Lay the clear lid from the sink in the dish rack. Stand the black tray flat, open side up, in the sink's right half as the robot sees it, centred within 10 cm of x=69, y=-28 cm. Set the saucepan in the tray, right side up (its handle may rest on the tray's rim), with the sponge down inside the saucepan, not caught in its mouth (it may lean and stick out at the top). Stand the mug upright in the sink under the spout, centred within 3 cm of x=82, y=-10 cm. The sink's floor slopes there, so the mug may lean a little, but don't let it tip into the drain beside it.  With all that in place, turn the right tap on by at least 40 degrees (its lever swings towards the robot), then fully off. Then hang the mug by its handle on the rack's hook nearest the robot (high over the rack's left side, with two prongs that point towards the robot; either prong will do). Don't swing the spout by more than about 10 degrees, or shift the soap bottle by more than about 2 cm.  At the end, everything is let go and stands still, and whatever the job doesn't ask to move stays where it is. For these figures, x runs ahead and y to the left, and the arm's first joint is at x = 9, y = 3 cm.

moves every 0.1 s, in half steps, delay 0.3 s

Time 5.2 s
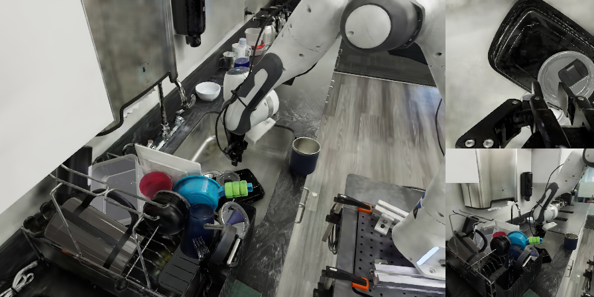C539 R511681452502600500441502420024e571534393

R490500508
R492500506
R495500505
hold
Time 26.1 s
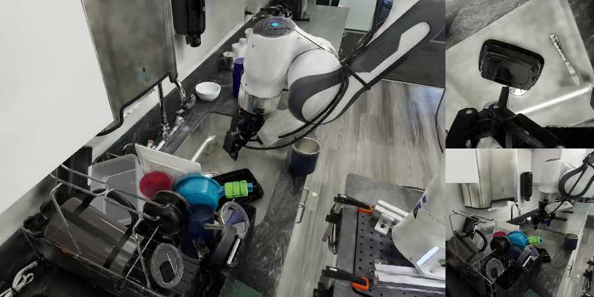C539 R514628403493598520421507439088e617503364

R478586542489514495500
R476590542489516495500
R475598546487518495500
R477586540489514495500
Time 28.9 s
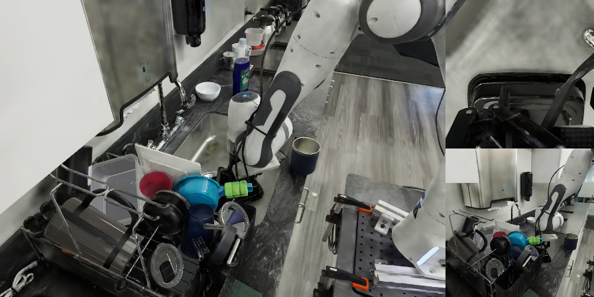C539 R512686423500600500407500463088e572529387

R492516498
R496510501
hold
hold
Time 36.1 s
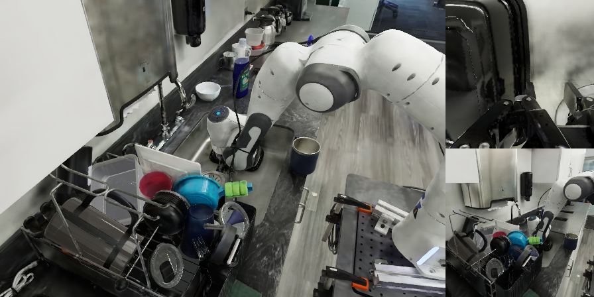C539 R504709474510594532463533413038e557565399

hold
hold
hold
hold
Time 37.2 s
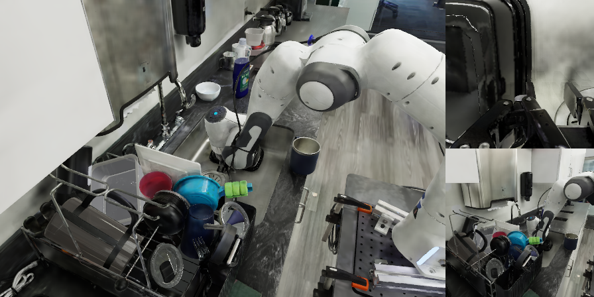C539 R505709474513594532466534412038e558565400

R512498548509500498500
R511494541520498492507
R514488546536498486507
R519482553548498480510
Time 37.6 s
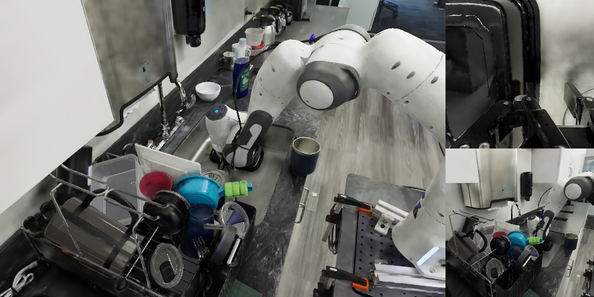C539 R506708477513594532465535413038e557566399

R525476561554498477505
R528470566557498476509
R531466573559498476505
R532460577558498478505
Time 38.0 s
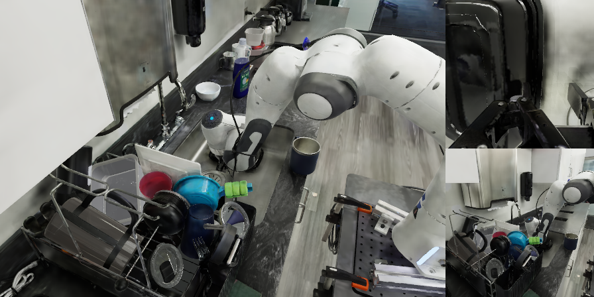C539 R505707478518588543467547418048e554567393

R533456581558498478500
R530456576549498480488
R525458571540498484488
R519462562529498488471
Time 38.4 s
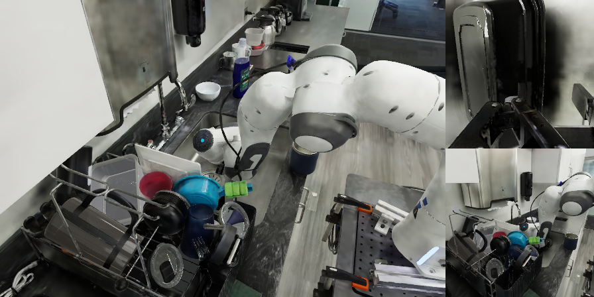C539 R507701481527571565474571434056e548574378

R515466551522498493480
R513478542515498495481
R511490535509498496490
R512498529507498497500
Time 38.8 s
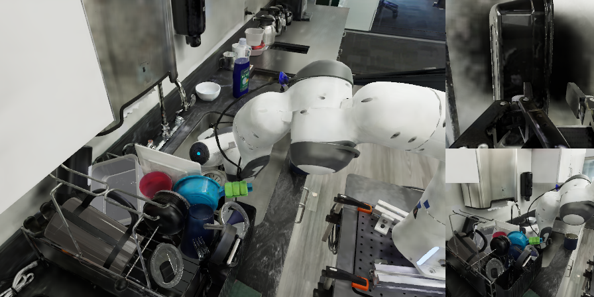C539 R509694486531558575479582446034e546578370

R512502527507498497500
R510504527507498497500
R510504527505498497500
R510504527505498497500
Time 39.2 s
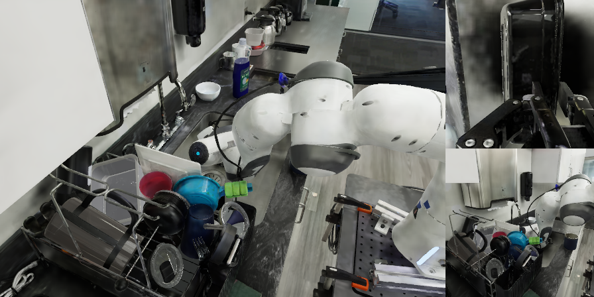C539 R509693487532556576479583448023e546578370

R510504527505498497500
R510504527505498497500
R510504527505498497500
R510504527505498497500
R510504527505498497500
R510504527505496497500
R510504527505496497476
R510504527505496497476
R510504527504498499479
R512506527504498499489
R515508526504498499495
R515508526504498499495
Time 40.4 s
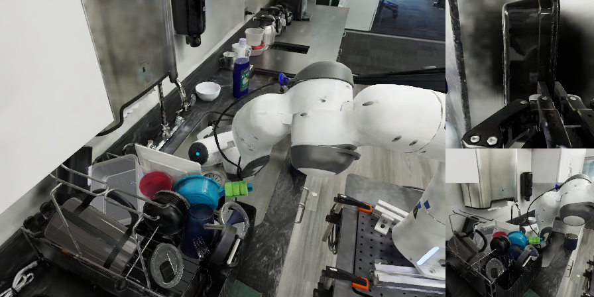C539 R509692487531556577480583448008e546578369

R515508526504498499495
R515510526
R515510526
R515510526
R515510526
R513480515489498504495
R509452504473498510495
R516440503460498516495
R520434500446498521495
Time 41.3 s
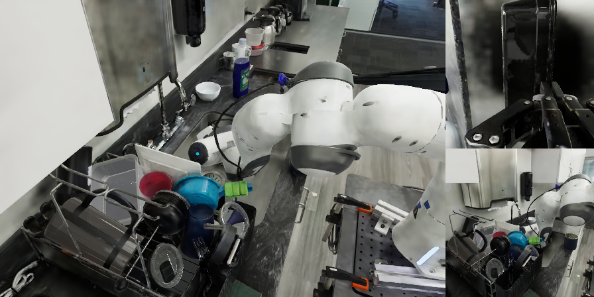C539 R509692487531556577480583448005e546575371

R523438497439498525495
R526442495439498527495
R529448498439496527495
R531456499441496528495
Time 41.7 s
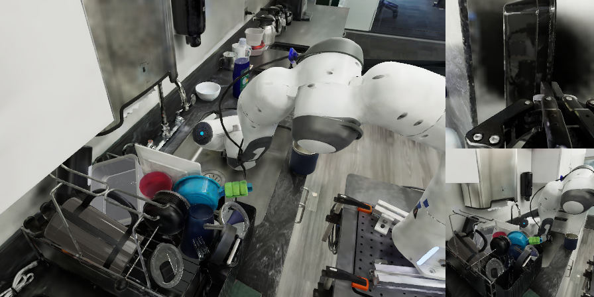C539 R511685490528569566475572435005e550564379

R530462505442494528495
R527468506444494529496
R528474512445494527496
R529480517445496525496
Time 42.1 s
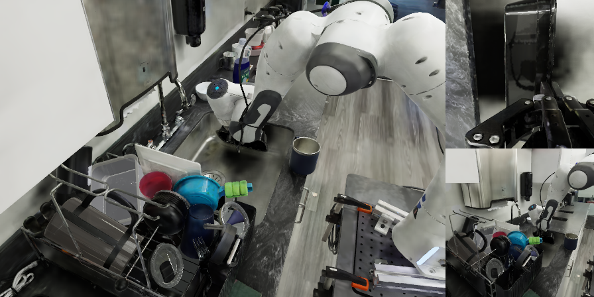C539 R516679492522586546467551420005e561549394

R523488526447496525496
R517494533447496525496
R503502523463496518496
R494514525467496519496
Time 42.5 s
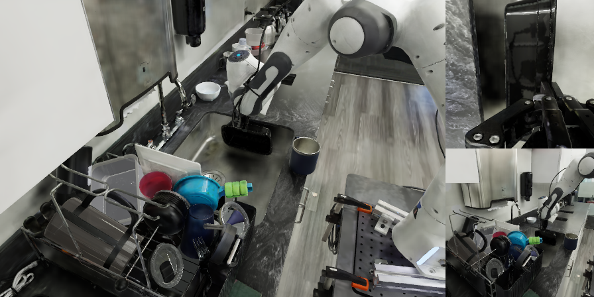C539 R523675497509598518462520410004e577543410

R487526522469496518496
R485534521467496517496
R483530521476496515496
R485530523480496516496
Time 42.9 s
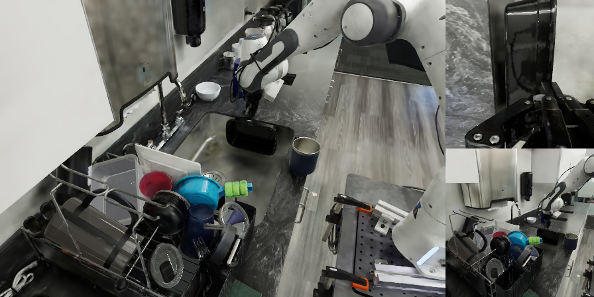C539 R527673500502600499461500408004e586545419

R483528519482496515496
R482526516480496514496
R483524519480498514496
R483524519482498515496
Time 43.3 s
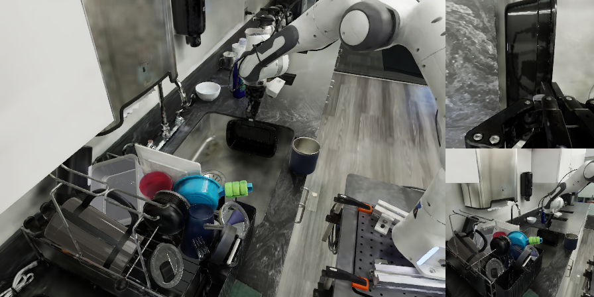C539 R529675503498599488462488408004e589552424

R483524519482498515496
R480524514487498513496
R479522510491498512496
R479520510496498509496
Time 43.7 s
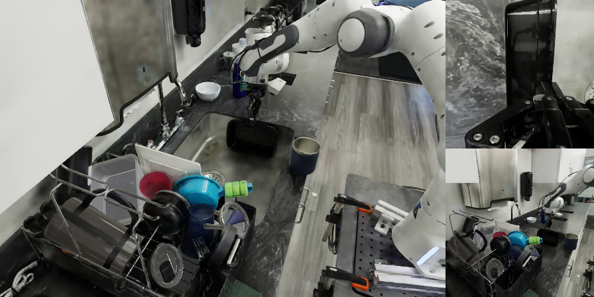C539 R530676505496598481462481409004e590557427

R480518508498498508496
R482516506500498508496
R482514506500498508496
R487514505501498506496
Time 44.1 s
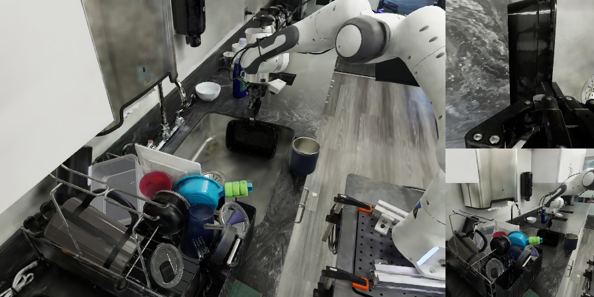C539 R529676506494597476463476410004e591561429

R491512504
R496510501
R496508499
R498508498
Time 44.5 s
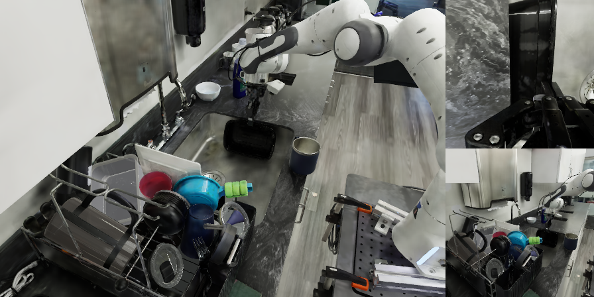C539 R527677506491597476464474410004e590563430

R498508498
R498508498
R500506498
R501506496
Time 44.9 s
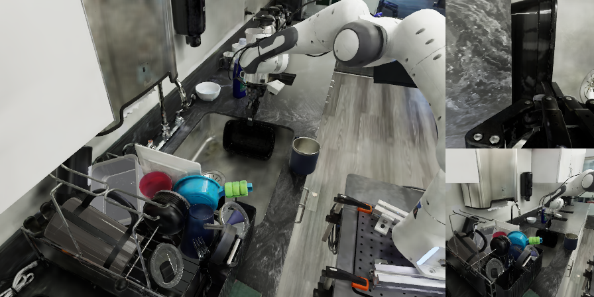C539 R527677507490597476465474410004e590563430

R501506496
R501506496
R501506496
R501506496
R501506496500500500518
R501506496500500500518
R501506496500500500517
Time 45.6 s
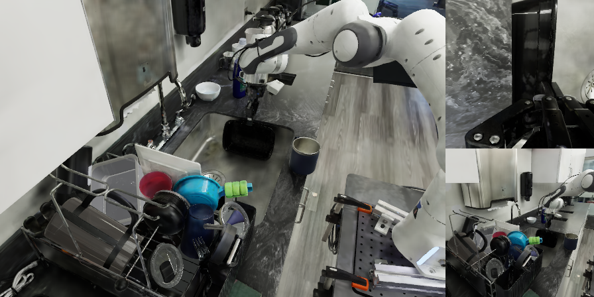C539 R527677507491597477465475410004e590563430

R502498498500500500508
R504492499
R504492499
R504492499
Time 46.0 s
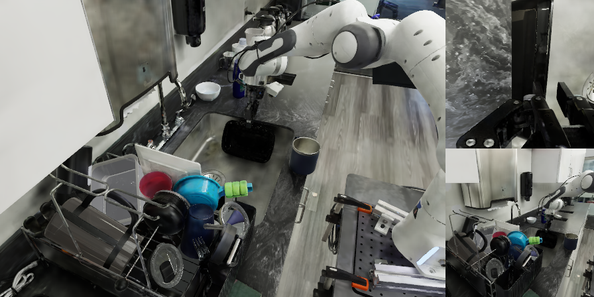C539 R526679506491597477465475410022e589564430

R504492499
R504492499
R502492498
R502492498
R506468499513500495510
R509444498529500488510
R510448492541500481509
R510460482546502476500
R508478475549502474500
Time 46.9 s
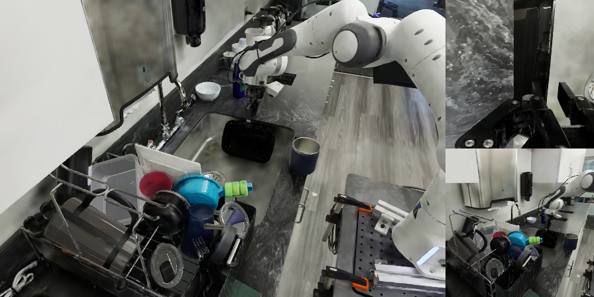C539 R526678508490598482465480409032e589560428

R510492474549502474500
R511500478551502474500
R508500481551502474500
R503498484550502476505
